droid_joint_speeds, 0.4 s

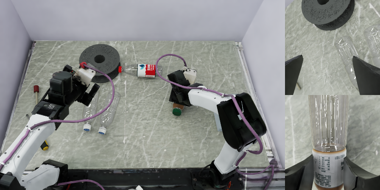R joints 26 100 55 -17 24 36, 358 -192 28, 58 -18 -80, -29 -96 1, 42. L joints -16 60 44 -12 -1 24, 332 229 187, 85 -23 -48, -43 -83 -37, 88. Camera -176 13 948, 52 -3 -86, -2 -100 2

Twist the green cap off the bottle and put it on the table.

[-0.02, -0.09, 0.20, -0.33, -0.07, 0.09, 0.66, -0.21, 0.03, 0.01, 0.00, -0.08, 0.15, 0.00]
